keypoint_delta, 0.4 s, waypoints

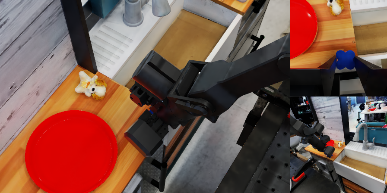R 21 811 384, -33 91 27, 64 0 77, 31. Camera 856, 0 88 47, 100 0 0

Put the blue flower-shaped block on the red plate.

R429470473516499522475499475
